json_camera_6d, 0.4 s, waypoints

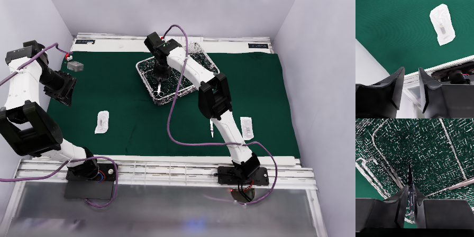R -80 -188 977, -11 5 99, 98 16 11, 9. L -442 -68 828, 8 29 95, 91 37 -19, 28. Camera 869, 0 -45 -89
{"right": {"position": [-0.080, -0.188, 0.977], "rotation": [0.154, -0.986, 0.066, 0.981, 0.160, 0.106], "gripper": 0.009}, "left": {"position": [-0.442, -0.068, 0.828], "rotation": [0.411, -0.881, 0.236, 0.908, 0.372, -0.194], "gripper": 0.028}}

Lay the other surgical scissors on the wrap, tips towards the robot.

{"right": {"position": [-0.082, -0.205, 0.923], "rotation": [0.069, -0.998, -0.004, 0.980, 0.067, 0.186], "gripper": 0.000}, "left": {"position": [-0.442, -0.068, 0.828], "rotation": [0.411, -0.881, 0.235, 0.908, 0.372, -0.194], "gripper": 0.028}}
